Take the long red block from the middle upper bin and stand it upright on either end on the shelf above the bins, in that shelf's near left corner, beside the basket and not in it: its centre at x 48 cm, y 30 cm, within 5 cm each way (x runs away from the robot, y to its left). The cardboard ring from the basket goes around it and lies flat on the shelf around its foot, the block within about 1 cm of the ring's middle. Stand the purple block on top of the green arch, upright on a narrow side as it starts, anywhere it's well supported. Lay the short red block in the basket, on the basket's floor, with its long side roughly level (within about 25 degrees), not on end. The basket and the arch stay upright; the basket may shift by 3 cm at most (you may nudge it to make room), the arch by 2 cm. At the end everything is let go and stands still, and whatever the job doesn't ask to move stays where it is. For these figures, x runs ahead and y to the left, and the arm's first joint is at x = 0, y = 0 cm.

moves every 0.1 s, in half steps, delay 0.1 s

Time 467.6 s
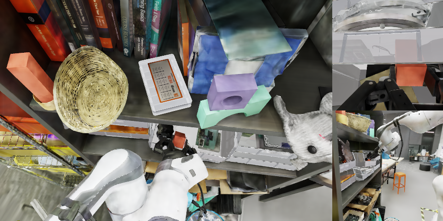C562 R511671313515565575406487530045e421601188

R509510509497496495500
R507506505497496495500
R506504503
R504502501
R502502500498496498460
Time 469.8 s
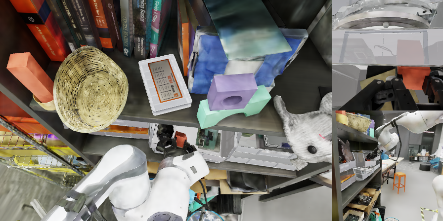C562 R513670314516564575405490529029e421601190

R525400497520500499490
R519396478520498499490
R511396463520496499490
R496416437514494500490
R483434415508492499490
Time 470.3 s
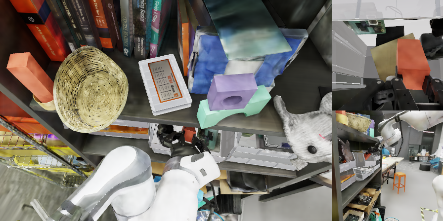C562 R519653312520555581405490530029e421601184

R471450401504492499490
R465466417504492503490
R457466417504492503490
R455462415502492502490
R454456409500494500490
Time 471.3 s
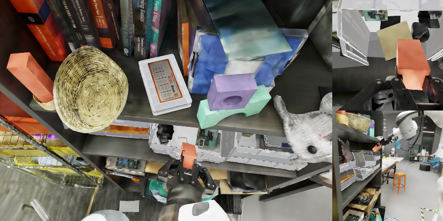C562 R513631288516551584403491524029e413604159

R455346458498496498490
R459348462496496497490
R453354471496498497490
R447360477494498497490
R427374490494498497490
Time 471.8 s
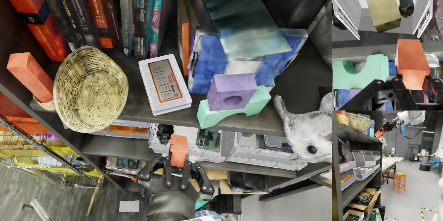C562 R504601283513548587402493519029e408606155

R413384500495498495490
R410412510494500497490
R412438512492502497490
R417458513492504497490
R441476504492504499490
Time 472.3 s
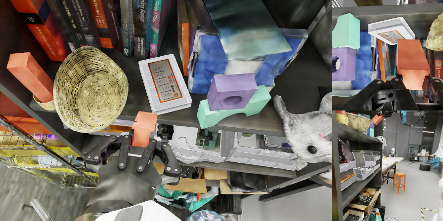C562 R487583288511546588401495515029e405606155

R443480504494504499490
R439480506494504497490
R428476510494504497490
R441480506494506497490
R444484515494506497490
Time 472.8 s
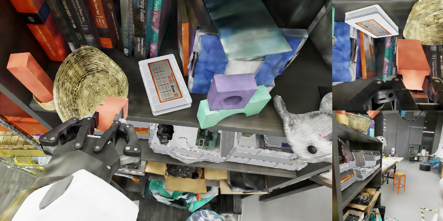C562 R474577293509546588401496512029e402606155

R444490525495506495490
R441492534497506495490
R447500549497506495490
R455512563497508495490
R469520562497508495490
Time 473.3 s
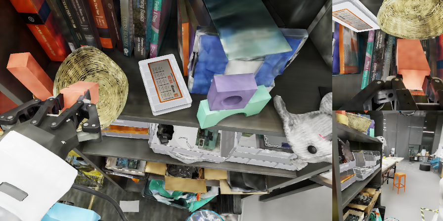C562 R460575302507546589400497509029e400605157

R476528569497508495490
R480534574499508496490
R483530564499508496490
R485542565499506496490
R487552565499506496490
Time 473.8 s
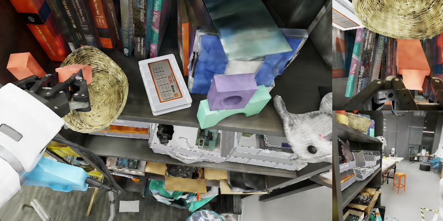C562 R456580314508546589400499510029e401603163

R491546549498506498490
R496556546
R501560538
R502554531
R501554524
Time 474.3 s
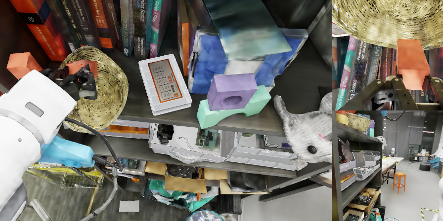C562 R456590324510547588401500511029e402602167

R500546518
R498542514
R497532510
R495528503
R496524499
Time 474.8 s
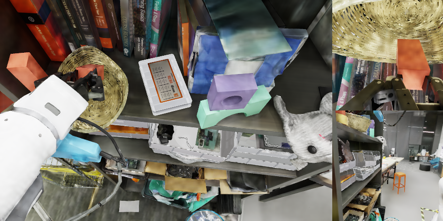C562 R456597327511547588401499512029e402601169

R496522497
R494522497
R495522495
R495524495
R495520493
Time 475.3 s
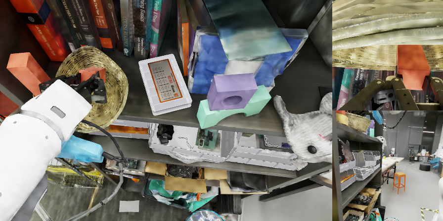C562 R456601327511547588401499513029e403601169

R495514493
R495506491
R493502491
R493502491
R493502491
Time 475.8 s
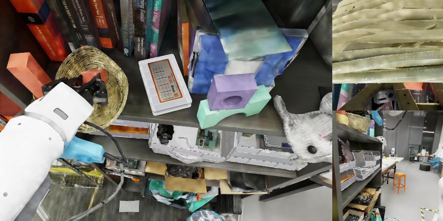C562 R456602328511547588401500513029e403601168

R495502491
R495502491
R497500494
R499500496
hold
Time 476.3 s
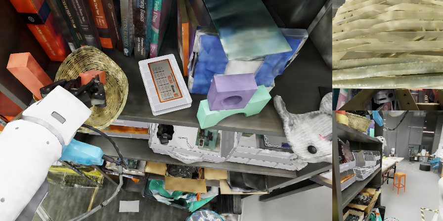C562 R455602326511546588401500512029e402602167

hold
hold
hold
R502500502500500500525
R502500502500500500525
R502500502500500500525
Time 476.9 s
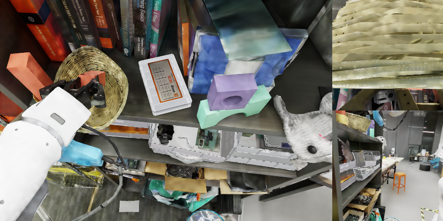C562 R455602326511546588401500512037e402602167

R502500502500500500517
R500500502500500500508
hold
hold
hold
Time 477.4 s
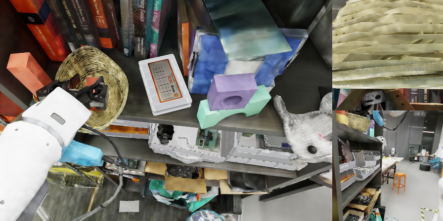C562 R455602326511546588401500512054e402602167

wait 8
R500466488
R498432471
R496404455
R494390441
R495410419496502501534
R497438407494504501534
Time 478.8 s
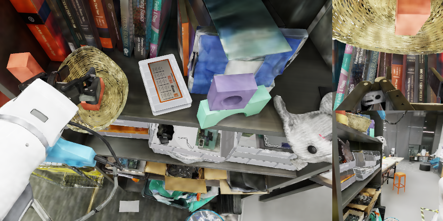C562 R454587321509543590401500510057e401603164

R497464405492504501531
R500486427492506501522
R499498433492506501513
R500508439492506501500
R500514439492506501500
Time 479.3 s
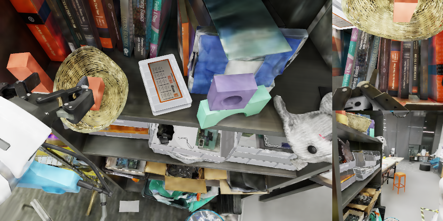C562 R452580309509543590400500510088e399605157

R502514440492506501500
R502516444492506499500
R501516450492506499500
R500516454492506499500
R502516456492506501500
